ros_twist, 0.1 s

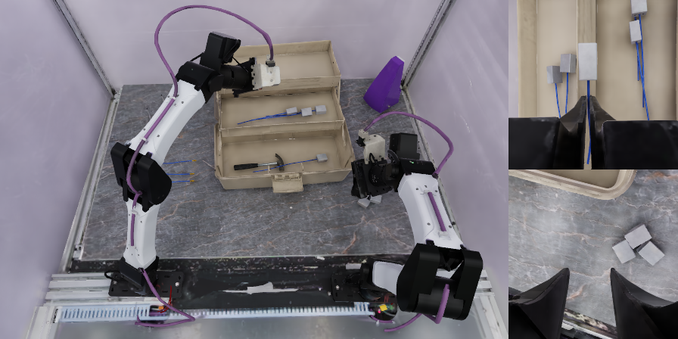R 253 -291 118, 44 29 -85, 35 -93 -13, 44. L 497 2 284, 45 -72 -53, -81 -8 -58, 1. Camera -166 -18 943, 50 3 -86, 2 -100 -2

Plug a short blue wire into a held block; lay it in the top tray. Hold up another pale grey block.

right_twist: {linear: {x: 0.018, y: -0.062, z: -0.036}, angular: {x: -0.19, y: -0.08, z: 0.62}}
right_gripper: {position: 0.043}
left_twist: {linear: {x: 0.121, y: 0.045, z: 0.047}, angular: {x: 0.29, y: -0.64, z: -0.13}}
left_gripper: {position: 0.000}
